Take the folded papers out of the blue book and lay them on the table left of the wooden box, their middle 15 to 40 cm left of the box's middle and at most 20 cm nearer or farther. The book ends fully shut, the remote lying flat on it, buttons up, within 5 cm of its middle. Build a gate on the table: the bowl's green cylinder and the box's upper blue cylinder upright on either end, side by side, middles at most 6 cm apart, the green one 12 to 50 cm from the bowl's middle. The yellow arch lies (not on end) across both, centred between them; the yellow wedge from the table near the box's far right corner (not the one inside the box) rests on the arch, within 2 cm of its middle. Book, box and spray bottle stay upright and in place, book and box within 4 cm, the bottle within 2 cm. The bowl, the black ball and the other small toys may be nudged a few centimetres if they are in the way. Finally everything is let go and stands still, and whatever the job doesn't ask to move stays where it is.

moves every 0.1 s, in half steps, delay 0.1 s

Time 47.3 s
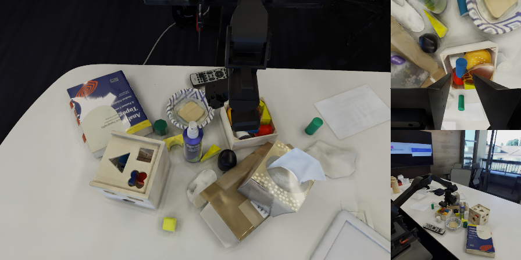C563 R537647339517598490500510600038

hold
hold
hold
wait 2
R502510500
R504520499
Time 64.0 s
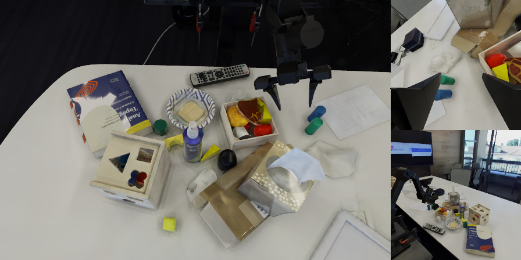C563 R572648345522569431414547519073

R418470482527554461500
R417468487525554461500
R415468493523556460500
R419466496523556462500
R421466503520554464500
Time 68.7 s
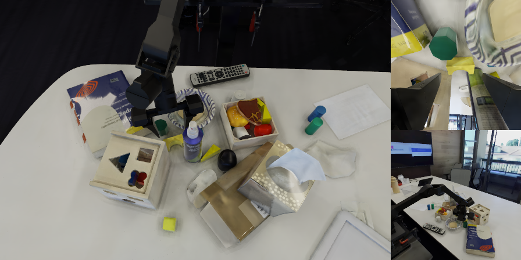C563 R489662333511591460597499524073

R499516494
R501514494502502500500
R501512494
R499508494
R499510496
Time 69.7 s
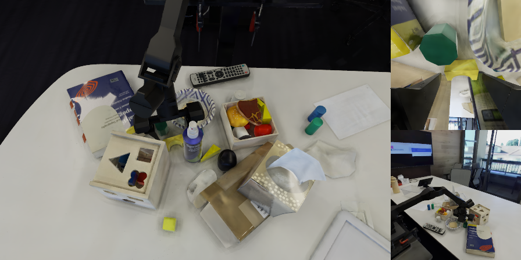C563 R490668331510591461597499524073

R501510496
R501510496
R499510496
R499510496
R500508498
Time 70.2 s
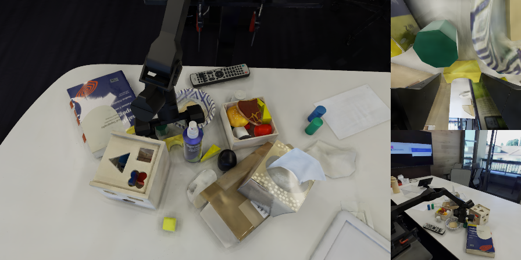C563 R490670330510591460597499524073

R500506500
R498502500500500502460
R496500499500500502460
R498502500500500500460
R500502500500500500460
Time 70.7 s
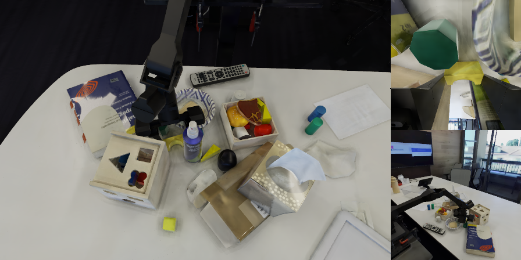C563 R490670330510591460597500524057

R500502500500500500460
R500500502500500500460
hold
hold
hold
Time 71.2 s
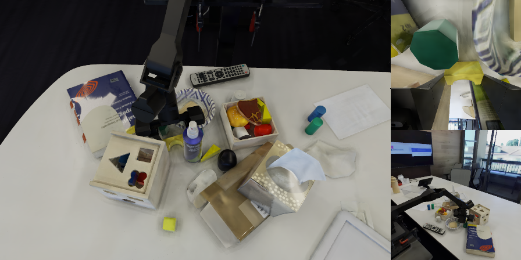C563 R490670330510591460597500524057

hold
R500488502
R499478504
R497470503
R497468503
R495468505
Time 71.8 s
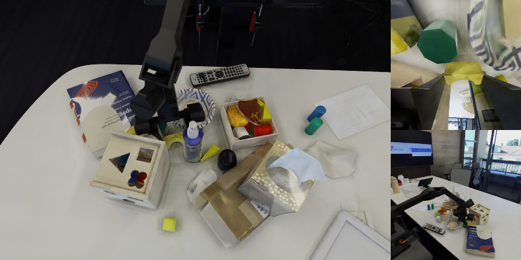C563 R490667330510591461597499524057

R497478503
R497476503
R497472505
R496468507
R497468505
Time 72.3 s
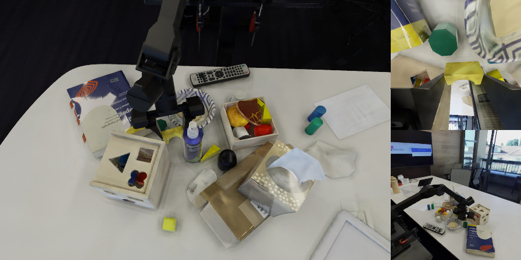C563 R489660332510591461597499523057

R499478506
R500488502
R500496500
hold
hold
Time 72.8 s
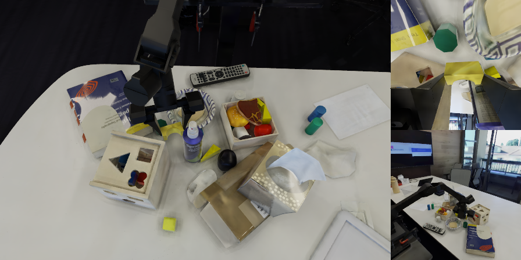C563 R489657332510591461597499523057

R505494503
R520480511500496500490
R540464521500492500490
R556450533498490500490
R568448546500490500490
R568452554500490500490
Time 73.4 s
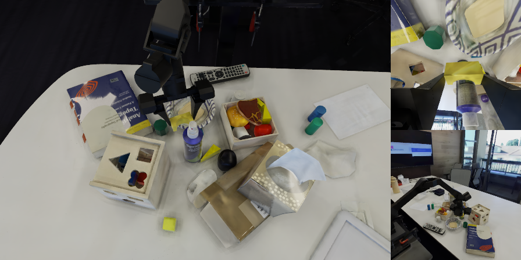C563 R497649338512591461596499528057

R564458553500490500490
R551468548500492500490
R532478532500494500490
R513490513
hold
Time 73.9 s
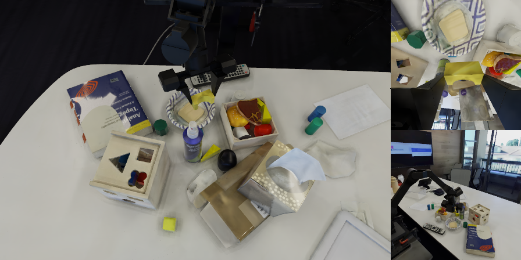C563 R510641348515592463594499535057

hold
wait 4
R516502493500496500490
R565506474500484500490
R633512456498468500490
R695518452500454500490
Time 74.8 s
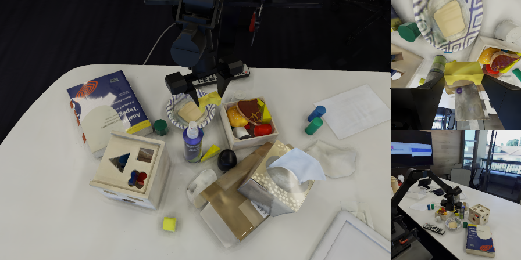C563 R518641345517591463591500542057

R738522463500446500490
R759524487500442500490
R761526516500442500490
R734524536500448500490
R683520543500460500490
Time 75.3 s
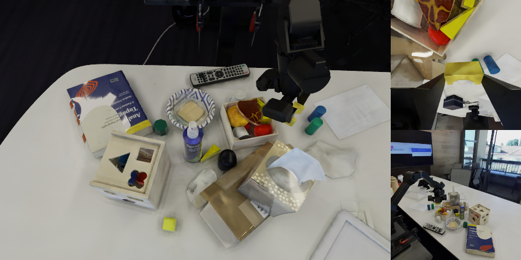C563 R577647341533591475562499579057

R610514531500476500490
R542508514500492500490
R506502501
hold
hold
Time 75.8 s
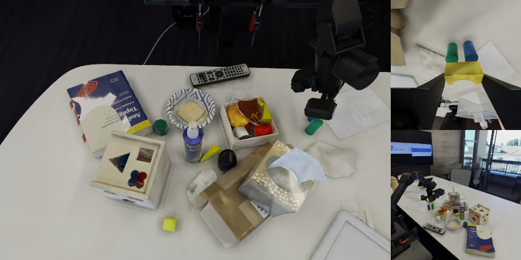C563 R596649346536591480549499587057

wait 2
R500506500
R500508500
R500510500
R500512500
R500512502
R500510500
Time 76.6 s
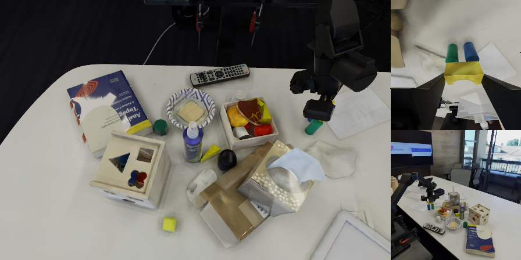C563 R596651346536591480550500587057

R500508500
R500506498
R500508500
R500508500
R498512500
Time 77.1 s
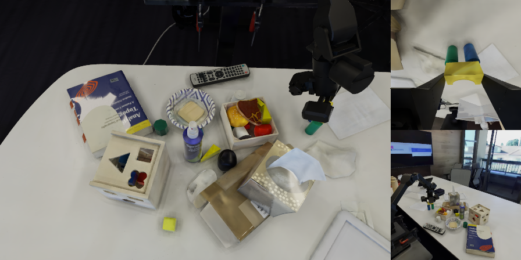C563 R596653346536591480550500587057

R500510500
R498510500
R500506500
R500504500
hold
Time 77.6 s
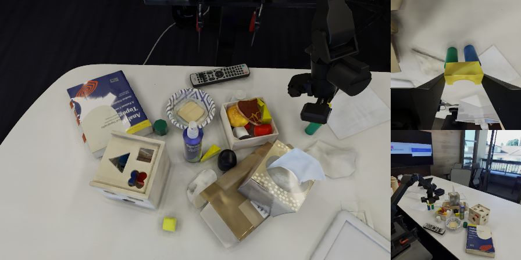C563 R596655346536591480550499587057

hold
hold
R498502500500498502520
R498502500500498502520
R500500500500500500519
hold
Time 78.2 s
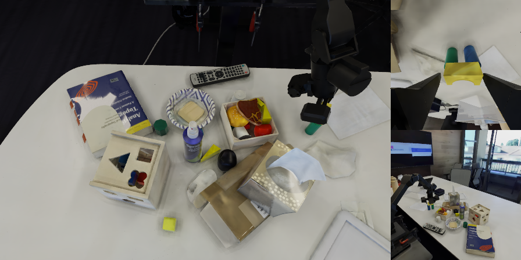C563 R596655346536591480549500587076

hold
hold
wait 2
R496488501
R493478505
R490472506
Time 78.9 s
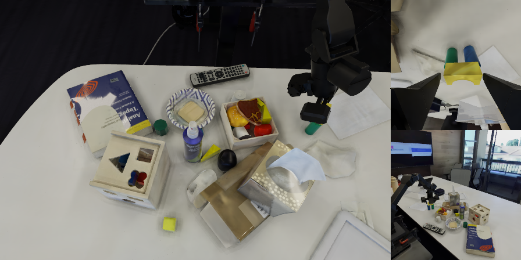C563 R596655347536591480550500587075

R490474508
R488474506
R493472505
R495472505
R495470505
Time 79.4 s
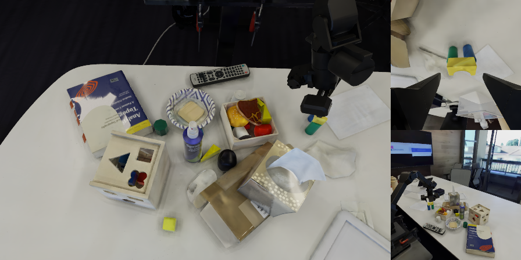C563 R594647348536591480550500587075

R495470505
R495482503
R498494502502498500469
R500500502502498500469
R500500500500500500482
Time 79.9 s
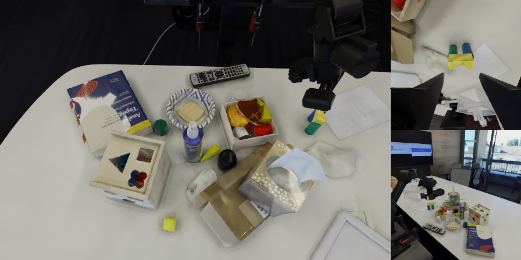C563 R593642348536591480549499587062

hold
hold
hold
hold
hold
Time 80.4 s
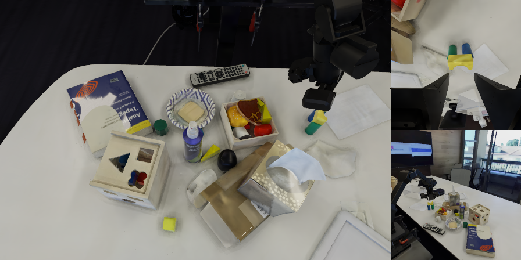C563 R593642348536591481549499587043

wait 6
R500500500498498502500
R498500500498496502500
R495502497497494503500
R495500497495490503500
R493502496495488505500
R491504496492486506500
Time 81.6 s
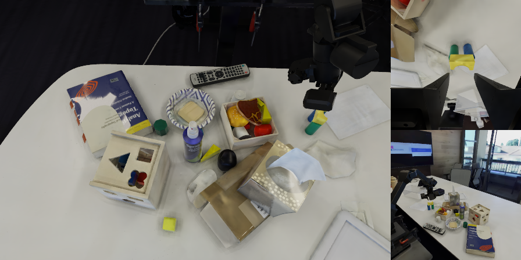C563 R592642348535591480546502589043

R492502492492484506500
R489504493492482506500
R488502491490480508500
R487504493490480508500
R485504493490478510500
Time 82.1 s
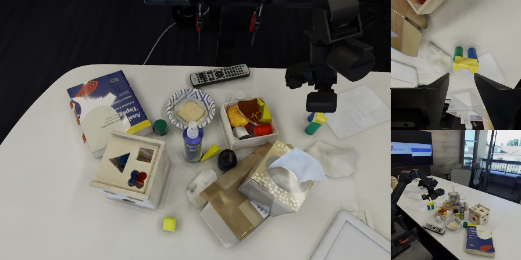C563 R590643346534592479531510595043

R484504490488476510500
R484504490487472511500
R483506492487472513500
R482506490487470513500
R480506489487468513500
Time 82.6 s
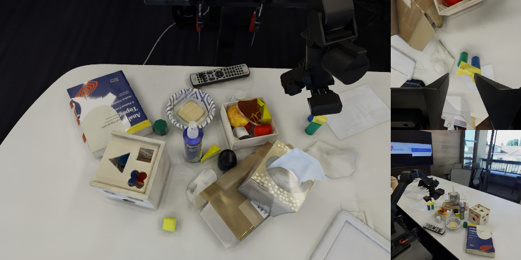C563 R586644344531592477508521597043

R480504487487468513500
R480504489486466515500
R478506489486464517500
R476506490486462517500
R474506488486462517500
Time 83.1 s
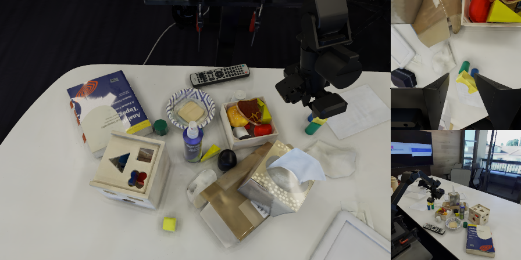C563 R581645341527593476476531592043

R474506488486462517500
R476506488485460519500
R474506488485460519500
R474506488485458519500
R474506488487458520500
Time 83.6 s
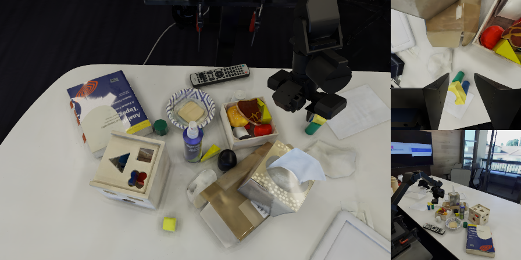C563 R575646338523594473442535574043

R472506488487458522500
R470504487487456522500
R470506489487454522500
R468506489489454522500
R470506489488454524500
